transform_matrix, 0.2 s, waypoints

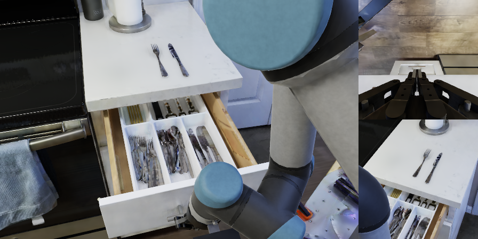R 387 87 -129, 22 -21 -95, 69 73 0, 1. Camera 199 470 584, 40 -63 -66, -85 -53 0
matrix: -0.691 0.688 0.223 0.387 0.653 0.726 -0.214 0.087 -0.309 -0.002 -0.951 -0.129; gripper: 0.001

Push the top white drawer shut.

matrix: -0.689 0.691 0.220 0.386 0.657 0.723 -0.214 0.086 -0.307 -0.003 -0.952 -0.134; gripper: 0.000
